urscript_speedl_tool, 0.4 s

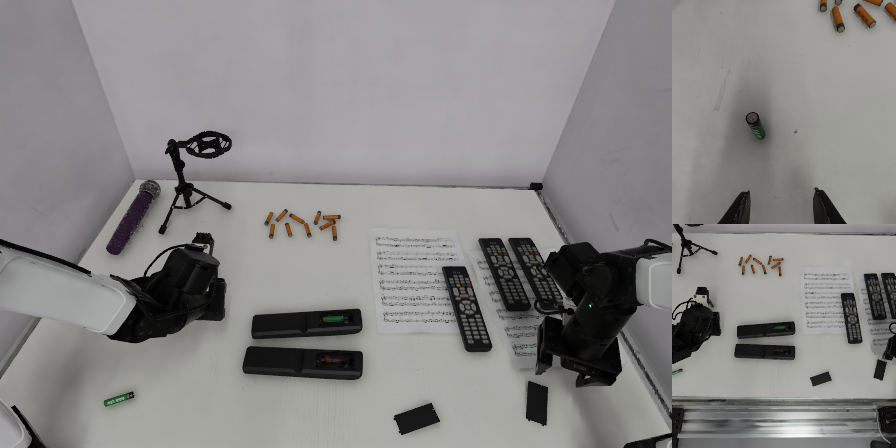R 371 617 354, 1 100 1, -93 1 36, 56. L -229 615 516, 2 64 77, 100 2 -4, 40. Camera 670, 1 65 76, 100 -2 0

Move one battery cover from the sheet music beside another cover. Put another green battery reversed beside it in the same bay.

speedl(in_tool([0.000, 0.000, 0.000, 0.00, 0.00, 0.01]), a=5) # right
rq_move(104) # right
speedl(in_tool([-0.035, -0.022, 0.017, 0.02, 0.00, 0.01]), a=5) # left
rq_move(146) # left
